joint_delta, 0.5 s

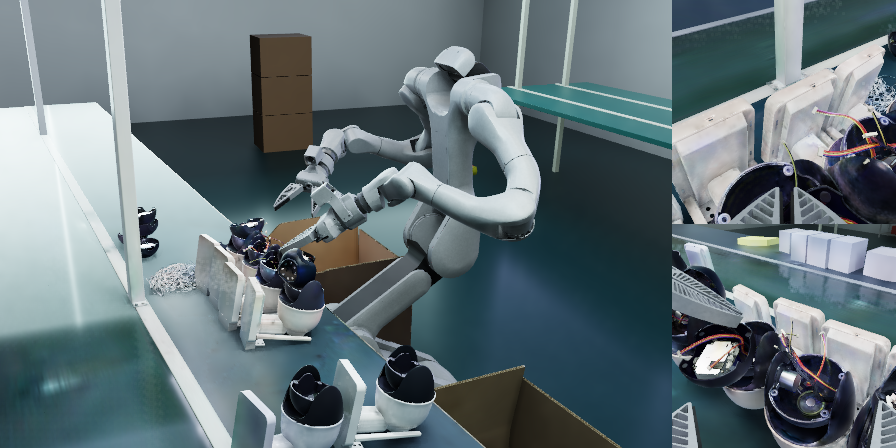R joints -120 -22 26 -141 12 -33 56, 416 -163 219, 63 67 -40, 74 -67 4, 111. L joints 80 56 27 -142 -74 44 38, 506 47 186, 72 -40 -56, -50 -87 -1, 5. Camera 974 1677 875, -33 -88 -34, -94 35 0

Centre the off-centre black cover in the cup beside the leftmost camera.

R423562237479311628271502 L500500500500500500500496
